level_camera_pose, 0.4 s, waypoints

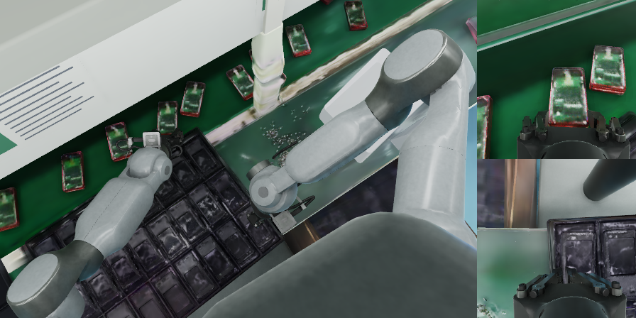R 65 1064 205, -1 100 0, -81 -1 -58, 8. L -218 1083 487, -4 71 70, 100 0 5, 61. Camera 1080, 0 94 34, 100 0 0
R516766301499600500419499442008 L445771372496571570600500505061

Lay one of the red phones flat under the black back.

R516766301500600499419499442000 L445768372496571570600500505020
